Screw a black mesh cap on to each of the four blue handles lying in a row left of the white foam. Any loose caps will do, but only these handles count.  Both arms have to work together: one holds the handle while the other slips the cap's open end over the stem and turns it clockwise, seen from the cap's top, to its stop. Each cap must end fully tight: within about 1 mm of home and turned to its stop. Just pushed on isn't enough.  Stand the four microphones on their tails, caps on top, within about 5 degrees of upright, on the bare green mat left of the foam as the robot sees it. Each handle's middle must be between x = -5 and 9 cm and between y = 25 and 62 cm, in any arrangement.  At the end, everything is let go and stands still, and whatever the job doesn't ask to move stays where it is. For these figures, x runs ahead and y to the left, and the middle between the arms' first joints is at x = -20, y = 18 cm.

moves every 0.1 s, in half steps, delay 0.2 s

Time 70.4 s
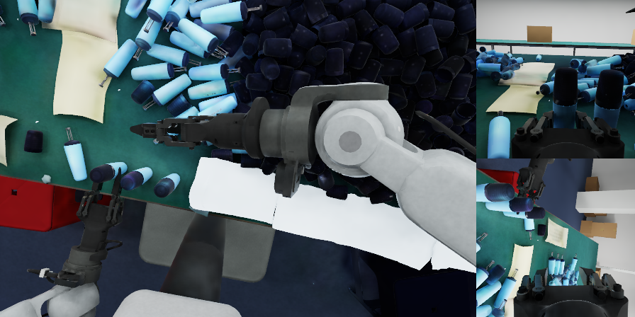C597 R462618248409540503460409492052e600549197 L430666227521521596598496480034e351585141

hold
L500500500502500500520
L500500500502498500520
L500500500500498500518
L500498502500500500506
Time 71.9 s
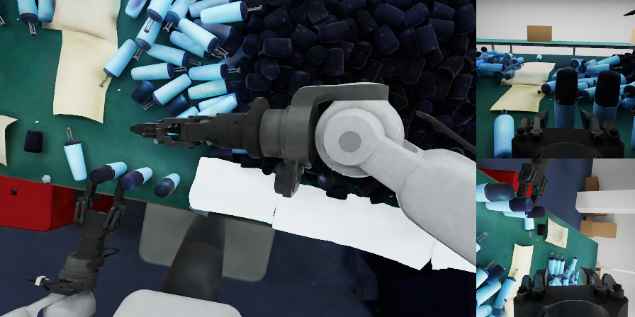C597 R462618248409540503460409492052e600549198 L428665222521522595598496479053e349581142

L450508493455516521500
L447516502448518524500
L449512510448518524500
L449510510445518523500
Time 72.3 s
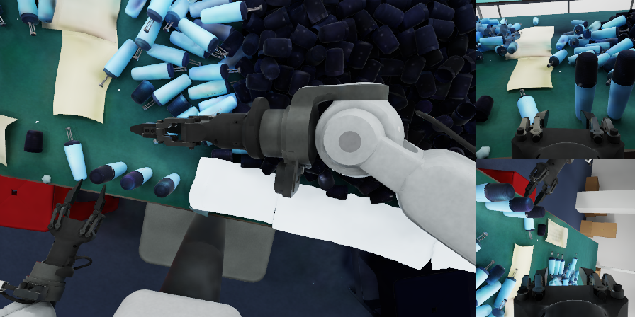C597 R462618248409540503460409492052e600549198 L416669217522553582596504472053e340562161

L441500521444510519500
L435488533446504514500
L418476548441494511500e629308624
L397464568439484510500e612308546
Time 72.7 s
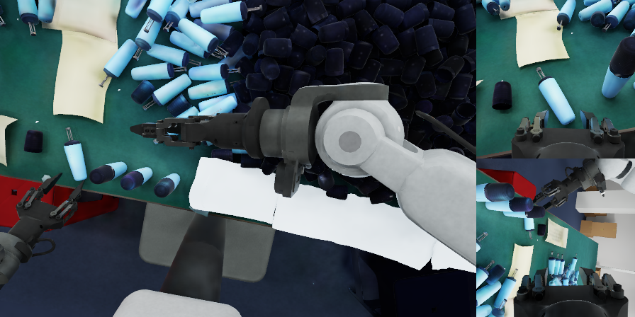C597 R462618248409540503460409492052e600549198 L404672219518581556593504464053e344538208

L391456580443476509500e591344509
L397454589449476508500e569394499
L429468577473488507500
L452486548487492505500
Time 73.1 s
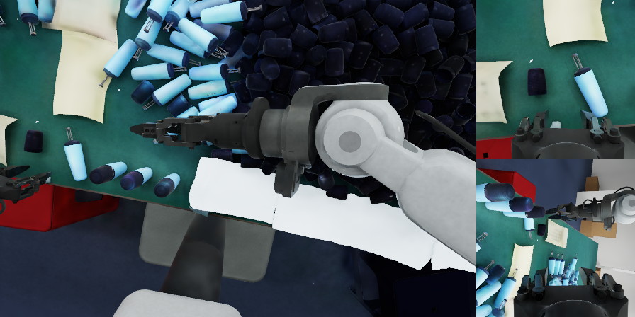C597 R462618248409540503460409492052e600549198 L386666226509599510597493475053e366505224

L479494518492496501500
L488498510
hold
hold
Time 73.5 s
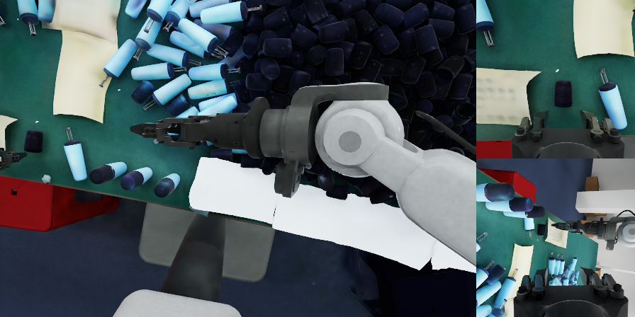C597 R462618248409540503460409492052e600549198 L378663234507600500598493480053e370501225

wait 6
L503522506
L506544511497500496500
L508566511
L506578511
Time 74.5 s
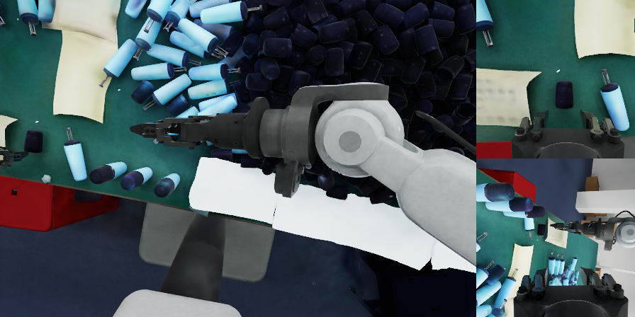C597 R462618248409540503460409492052e600549198 L378666234507600499598493480053e369504226

Re495486507 L505560505e469562506
Re494484509 L505538503e475542497
L503518506502500498460
L503506504500500498460
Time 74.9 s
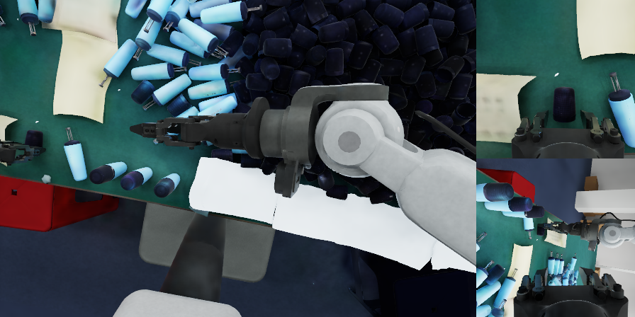C597 R462618248408540503460409492052e600548198 L379679235508600498598492480053e365516229

L501500504500500500460
L502500502500500500464
L502486502500500500464
Re494482509 L502472502502500500464
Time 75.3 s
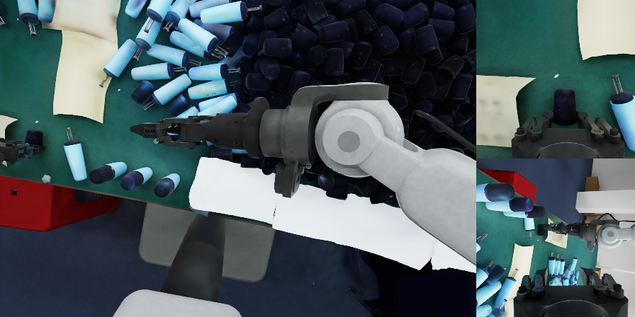C597 R462618248409540503460409492052e599547199 L379680235509600498598491480036e363517229

Re494482509 L519446505504512497490
L536428505506522497490
L570422515513538493490
L594424515518552488490e521434474
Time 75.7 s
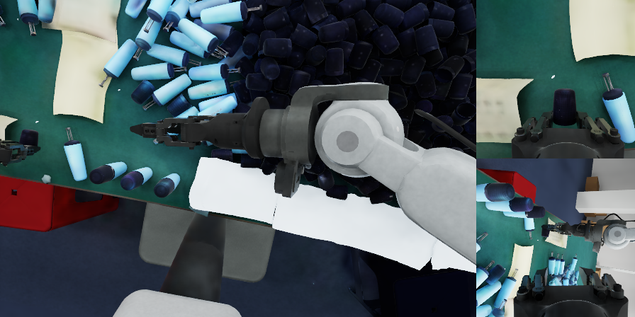C597 R462618248409540503460409492052e599545199 L380675236509600499597491477036e365512227

L612424513518560486490e519442470
L617426517520564486490
Re494484509 L620426522522566486490
Re494482509 L617426518520566488490
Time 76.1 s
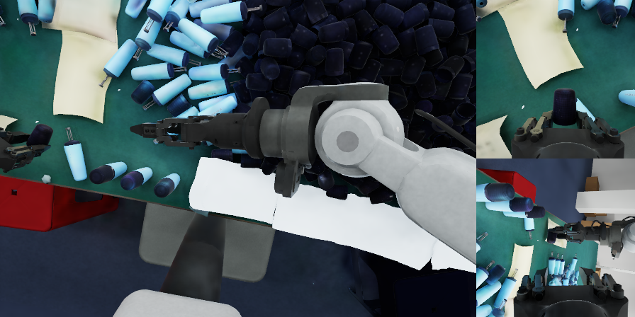C597 R462618248409540503460409492052e599544200 L399657241517598507578491438036e372497223

R492504500 L617426518520566488490e518460474
R482506501 L617426518522566486490e507470470
R473508499 L610430520520560486490
R469510500 L601436519518556488490
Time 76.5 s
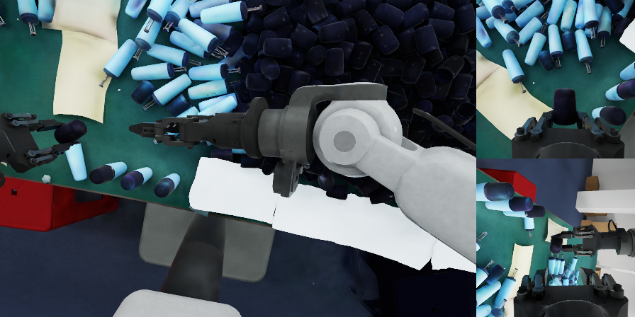C597 R462618249409540504459409492052e598543201 L420644245528595509543496410036e378488219

R471510499 L572454515515540493490
R475510499 L545470510509526496490e499496492
R486506501 L523486502504512497490e491502494
R496502501 L509494504
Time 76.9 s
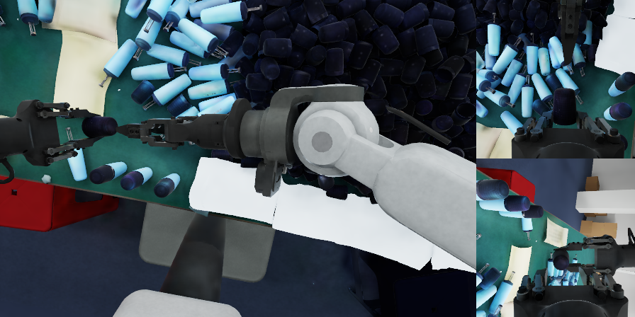C597 R456620248409540503460409492052e595544205 L440631249539592508504507400036e382483217

R501500504 L503498504
R501500504 L503498504
R501500504 L503498504
R501500504
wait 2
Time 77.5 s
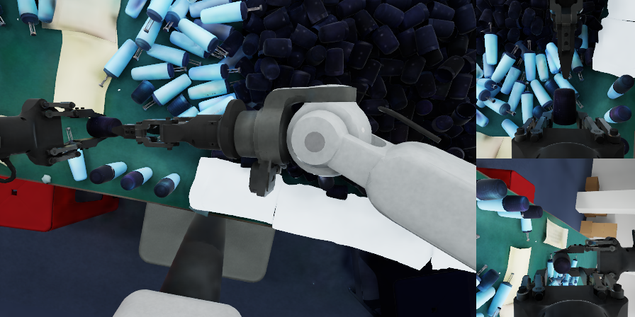C597 R454621248409540503460409492052e594545206 L442630249540591507501508400036e381484216

hold
hold
R486508501498496500500
R470514502
R445524500
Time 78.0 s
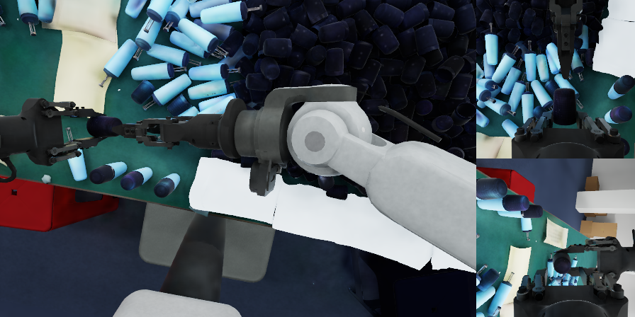C597 R454621248408540503460409492052e593545207 L442630249541591508501508400036e381484216

R430530497
R441524491
R458516492
R479508498500498500460
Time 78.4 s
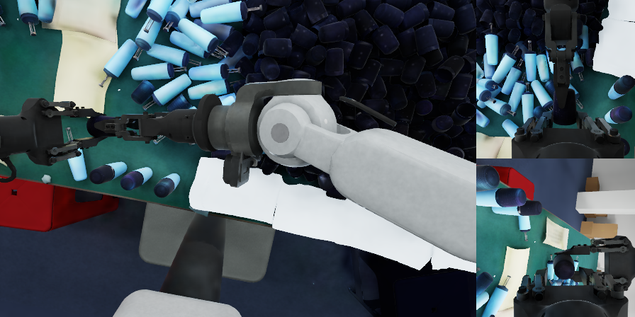C597 R444626249408540502460409492052e586548214 L442630250541591508501508400036e381484216

R491502498500498500460
R498500498500500500460
R500500498500500500465
R500500498500500500465 L500500498500500500518
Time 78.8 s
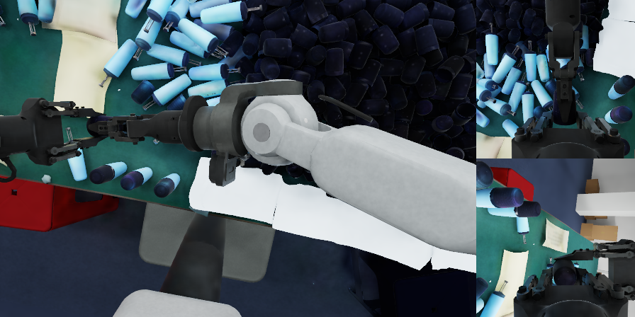C597 R441627249408540501460409492036e583550216 L442630250541591508501508400036e381484216

R500500498500500500465 L500500498500500500518
L500500498500500500516
L500500498500500500505
hold
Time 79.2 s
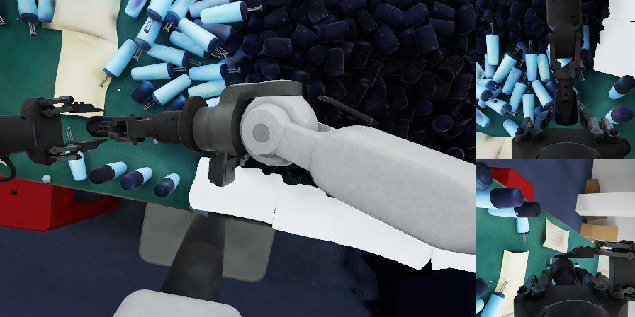C597 R440627249409540501460409492036e583550216 L442630250541591508501508400051e381484216

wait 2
R514492501 L492504500
R529486501502498502490 L484508499
R555476502522490500490 L462522495490482502500
R576472502540484498490 L445532490480466504500
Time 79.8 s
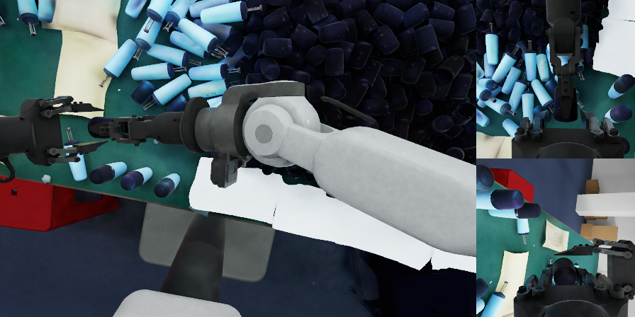C597 R442626248408540501460409491036e585549215 L441631249541591508501508400053e380484216

R581468507567474500490 L428548477467442508500
R578470506589464499490 L421558470459420510500e452546507
R570472505591462499490 L418564465453414511500e442556505
R566476506587464498490 L418564465451410509500
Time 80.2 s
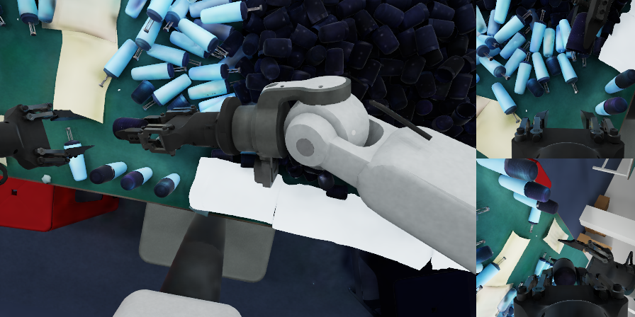C597 R453621248408540500464417458036e592545208 L432637246537593505527494404053e377487217

R548482505563476498490 L411568470451410511500
R533488502538486499490 L405572469452410513500
R516496499516492499490 L406568475454416513500
R506500501 L408564479456424512500
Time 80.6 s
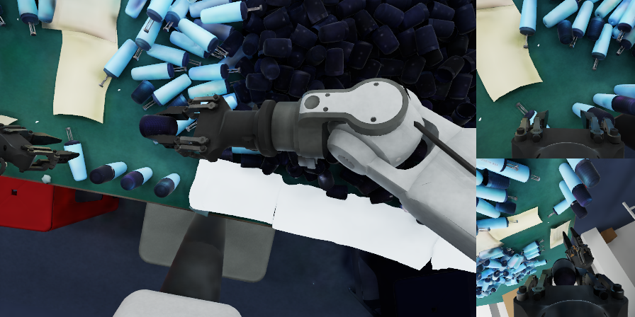C597 R465616249408540502481459411036e599540199 L416650237531595492580470449053e367498219

L431548489469446510500
L452532493483466507500e519520535
L477514498493484503500e524504528
L486506499
